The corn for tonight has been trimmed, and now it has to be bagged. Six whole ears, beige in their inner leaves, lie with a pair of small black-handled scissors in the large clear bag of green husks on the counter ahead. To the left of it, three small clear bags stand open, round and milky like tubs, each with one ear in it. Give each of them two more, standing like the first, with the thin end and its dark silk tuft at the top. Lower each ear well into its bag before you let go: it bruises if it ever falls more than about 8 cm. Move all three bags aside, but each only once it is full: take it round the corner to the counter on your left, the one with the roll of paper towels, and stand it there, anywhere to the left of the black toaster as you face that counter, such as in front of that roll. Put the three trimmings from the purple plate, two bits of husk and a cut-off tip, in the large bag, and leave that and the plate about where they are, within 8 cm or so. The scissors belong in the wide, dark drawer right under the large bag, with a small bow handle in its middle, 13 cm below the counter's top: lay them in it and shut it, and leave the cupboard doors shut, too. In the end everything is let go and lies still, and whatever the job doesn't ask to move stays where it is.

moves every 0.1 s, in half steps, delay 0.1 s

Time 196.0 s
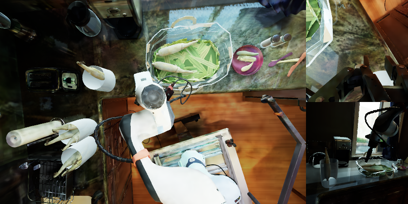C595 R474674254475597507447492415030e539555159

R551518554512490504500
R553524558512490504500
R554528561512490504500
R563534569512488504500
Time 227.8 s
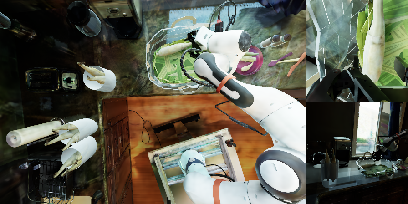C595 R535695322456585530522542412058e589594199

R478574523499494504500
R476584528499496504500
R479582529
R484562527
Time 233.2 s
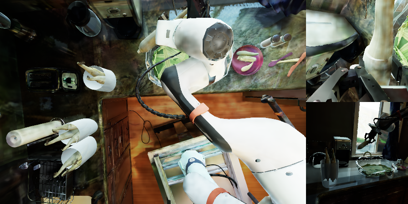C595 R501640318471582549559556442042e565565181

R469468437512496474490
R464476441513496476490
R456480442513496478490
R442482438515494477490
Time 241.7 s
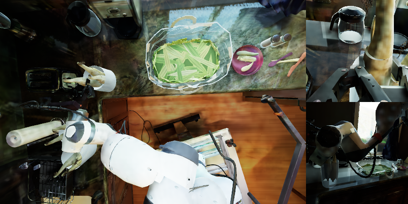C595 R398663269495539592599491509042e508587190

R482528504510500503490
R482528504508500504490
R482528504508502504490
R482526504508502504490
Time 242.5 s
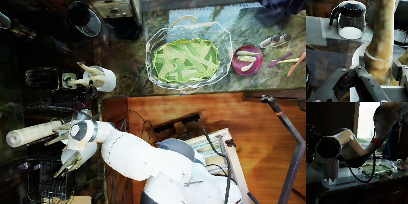C595 R398670269495538592599490510042e506590191

R481510507508502504490
R481504507508502504490
R482502504508502504490
R482502504508500504490
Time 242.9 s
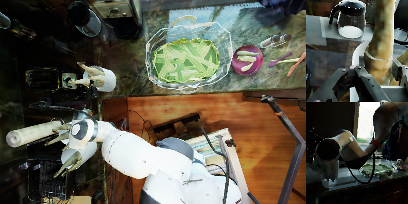C595 R398671269495538592599490509042e505591191

R482502504508500504490
R484504504508500504490
R488504502
R492504501
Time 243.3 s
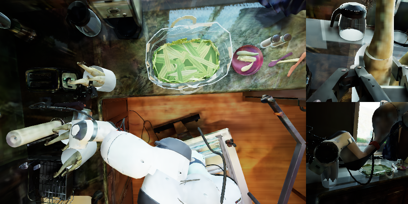C595 R396671269495535593599491509042e504592190

R496502499
hold
hold
hold
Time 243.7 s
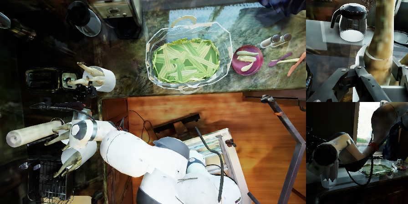C595 R395672270495534594599491509042e502593190

R500498500498500501517
R500498500498500501517
R500498500498500501517
R501500497498500501510
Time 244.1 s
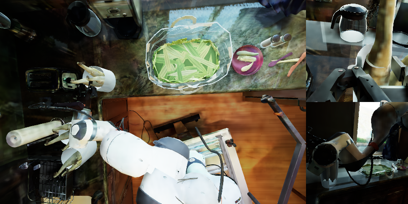C595 R395672270495534594599491509049e502593190

R502506495
R505508496
R505508496
R505508496
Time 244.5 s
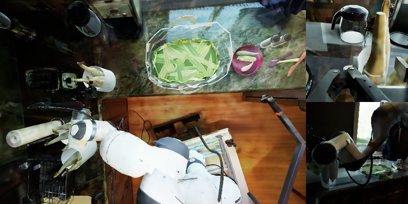C595 R395671270495533594599492508059e502593190

R505508496
R505506496
R504504499
R504502499
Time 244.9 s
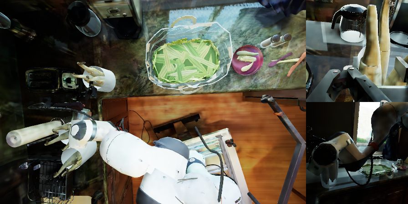C595 R395672269495534594599492509059e502593190

R505490473
R507480444
R509474442
R515462429500502500500
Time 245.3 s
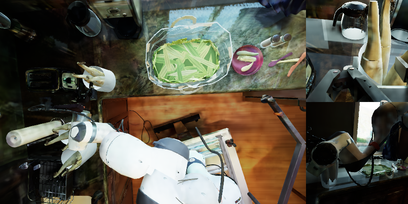C595 R394672265494536593599492510059e503592190

R521454424501504502500
R524450415499506503500
R524458436501506502500
R529464451491512510500
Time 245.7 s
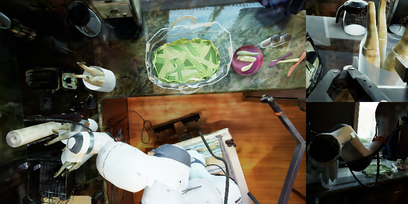C595 R394668255494538592599494509059e504587187

R536472464481520518500
R541478472473524525500
R539480479470526528500
R537484485467526531500e537464491
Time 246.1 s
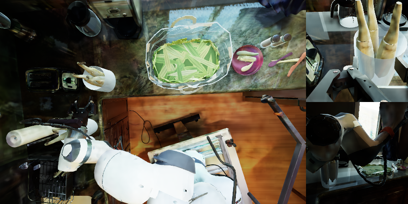C595 R398665247498548588600503500059e507582184

R531488487465526532500e536466493
R524490491467528533500
R520490491469532532500
R514492493471534532500
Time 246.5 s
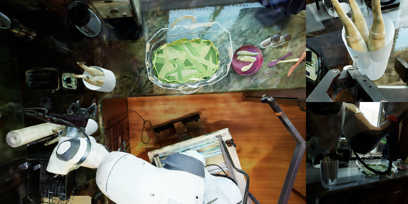C595 R403664245502563578597517483059e512578184

R507494495472536529500
R500494500472538529500
R495496504472540529500
R492498507472542529500
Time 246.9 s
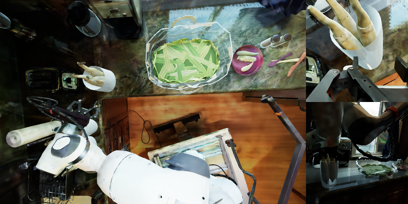C595 R406664243506574567588527462059e514577185

R490502508472542527500
R488508509473544525500
R488510507473546525500
R489510506472548523500
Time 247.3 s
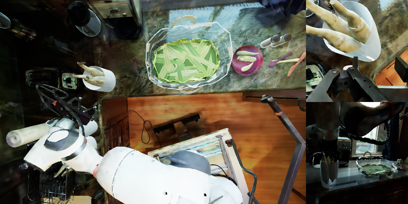C595 R406663244508583556574533441059e514578187

R489510506471548521500
R490510508471548521500
R491510510471548521500
R491510510473548518500
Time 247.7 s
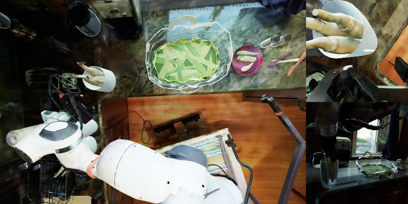C595 R405664244509589544556533424059e514581189

R491510510473548518500e483534519
R488510509473548518500e483534517
R488510509472550517500
R490510512474550516500
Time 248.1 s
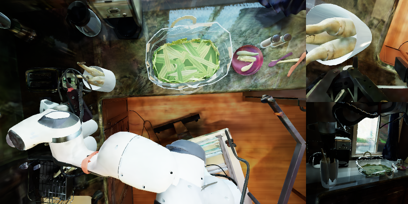C595 R404665244507596529529526408059e513584192

R490510514474548516500
R492512513474548516500
R492512513474548516500
R493510511481534511500
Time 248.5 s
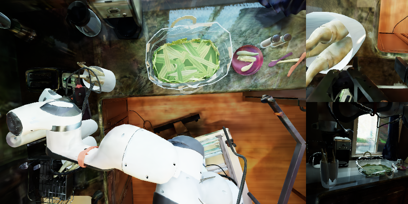C595 R403666245503599516503516401059e513587194

R492508507488520507500
R491506503492510503500
R490504502496504501500
R492504501
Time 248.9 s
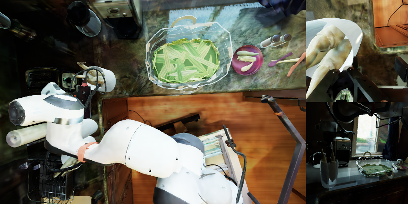C595 R403666246501599510491510401059e514589196

R492504503
R494504502
R497504503
hold
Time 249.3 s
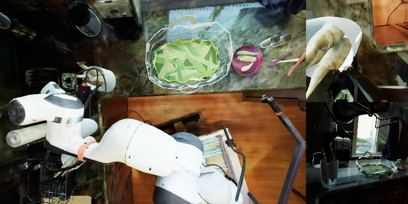C595 R402667246500600509490509401059e513589196

hold
hold
R504498499
R503498501
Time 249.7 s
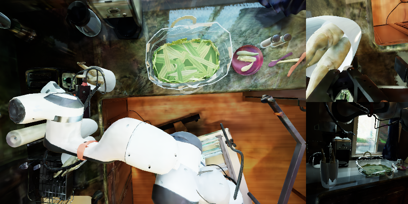C595 R402667246500600509490508401059e513590196

hold
R503500503
R503500503
hold
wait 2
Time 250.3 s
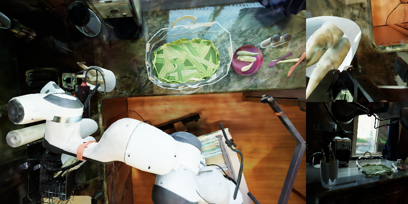C595 R402667246500600509490508401059e512590196

hold
hold
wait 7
R497502516500512500473
R492504531500524500473
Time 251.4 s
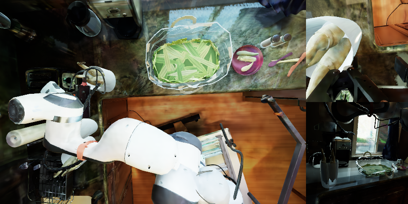C595 R402667246500600509491509401059e512590196

R484506550500540500477
R472510559498552501486
R464524553496552501500
R462540548494548502500
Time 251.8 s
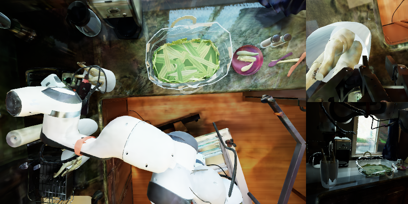C595 R403667254503599511475511404032e509594196

R465556527495534504500
R472564512495524504500
R480560503494514502500
R484542502497510503500
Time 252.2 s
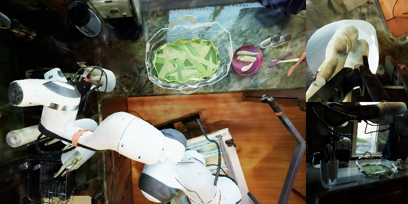C595 R400673258505599509461510408032e502601196

R484532502499508503500
R484528502499508504500
R483528500501506504500
R483532500501506504500
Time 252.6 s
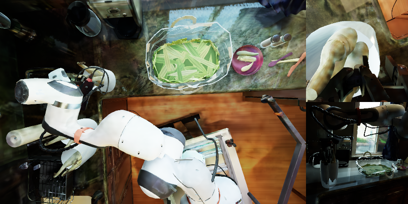C595 R400676258505600508460509409032e502604196

R481534500501506504500
R481536500502506506500
R481532500500506506500
R483526500500506506500
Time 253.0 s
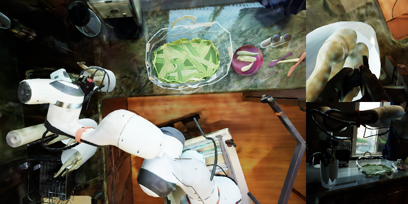C595 R400679258506600508460510409032e501605196

R485520499501504504500
R485516499501504504500
R485514499501504504500
R485514499501504504500
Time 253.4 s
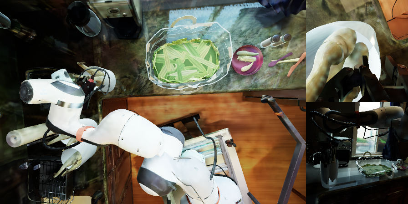C595 R400680258505600508460509409032e501605197

R487514500501504504500
R492510501
R496506501
hold
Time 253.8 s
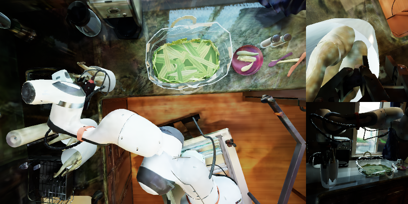C595 R398682258504600508458509410032e501606197

hold
hold
hold
R500498500500500500468
R500498500500500500468
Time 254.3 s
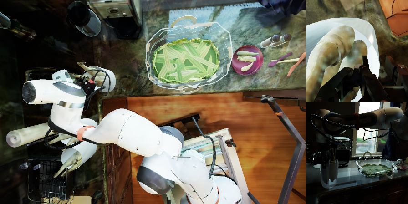C595 R398682258504600508458509410030e501607197

R500498500500500500472
R500498500500500500482
R502498499500500500492
R503498501500500500493
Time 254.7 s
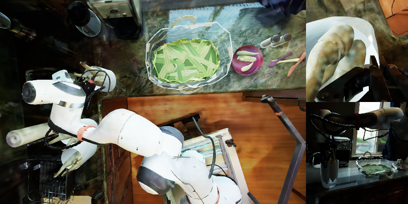C595 R398682258504600508458509410007e500607197

R503498501500500500493
R503498501500500500493
hold
hold
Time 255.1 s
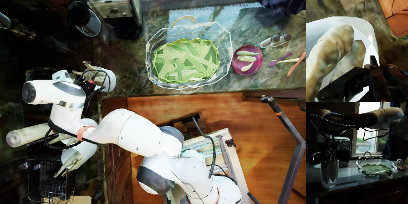C595 R398682258504600508458509410007e501606197

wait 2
R503464497496500501493
R502432495492498503493
R507412466489484504493
R510392435489468504493
R518406408490454502493
R527426392495448498493
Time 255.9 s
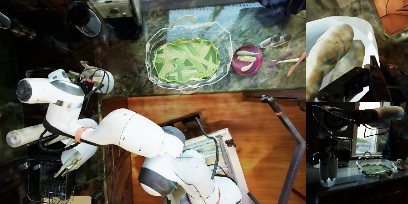C595 R397678256500600505461504408007e502605197

R532450412499458496493
R533466414501458497493
R531472414502454499494
R524472432503460501494e546430481
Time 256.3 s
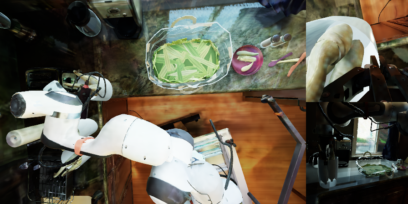C595 R399672241501600501483501401006e509595197

R522468426504458501494e544428475
R521464418505454502494
R519460436505462502494
R512458434506458504494
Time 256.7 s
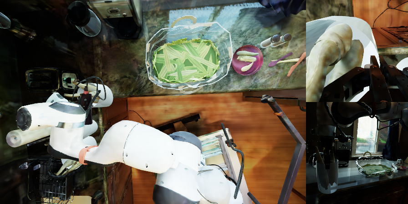C595 R401674230501600500503500400006e513590196

R506458434506452504494
R489460440504446505494
R476460445504442505494
R458460460504442505494
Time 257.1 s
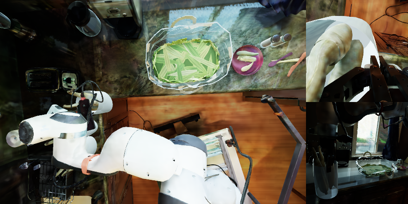C595 R402673221501600500524500403006e516586195

R444462474506442506494
R425464487505440507494
R409464497503440508494
R398468507502442506494
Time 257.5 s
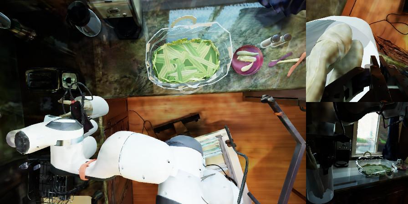C595 R397673215500600501550501414006e513587194

R395474515501442504494
R400492517501448502494
R410504516498456501494
R424510513498464501494
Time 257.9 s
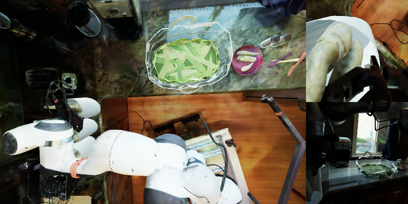C595 R385674216499600503572503430006e503595193

R443502512496474501494
R459500511499482503494
R472496512499490503494
R479494512501492502494
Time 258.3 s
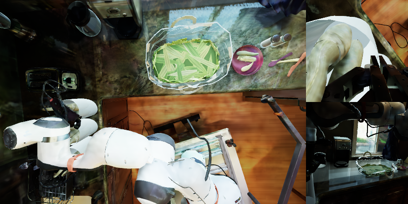C595 R379679216499600501579501439006e496603191

R480490509501494504494
R479488506501494504494
R478488504501494504495
R478492504501494504495
